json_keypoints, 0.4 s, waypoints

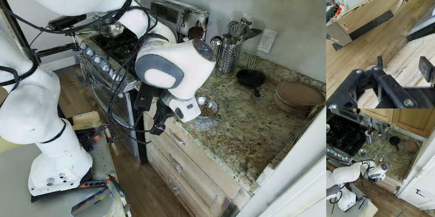R 316 -74 98, -26 30 -92, 55 83 12, 58. Camera 160 -483 586, 31 66 -68, 91 -42 0
{"arm": {"points": [347.9, -110.6, 207.8, 295.0, -106.3, 93.3, 337.7, -41.8, 102.5]}}

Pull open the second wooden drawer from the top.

{"arm": {"points": [350.8, -172.7, 52.9, 307.7, -118.0, -50.8, 361.4, -79.2, -29.3]}}
